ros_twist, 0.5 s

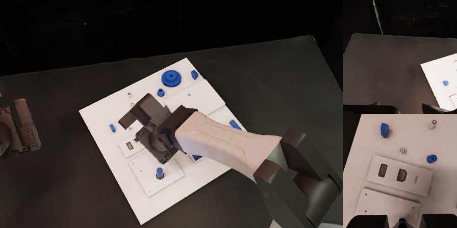R 294 -55 36, 32 20 -93, 56 -83 1, 10. L 340 245 219, 75 0 -66, -1 -100 -1, 72. Camera -4 -3 809, 47 -12 -87, -25 -97 0

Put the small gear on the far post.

right_twist: {linear: {x: 0.015, y: 0.010, z: 0.066}, angular: {x: 0.10, y: -0.13, z: 0.00}}
right_gripper: {position: 0.027}
left_twist: {linear: {x: 0.000, y: 0.000, z: 0.000}, angular: {x: 0.00, y: 0.00, z: 0.00}}
left_gripper: {position: 0.072}
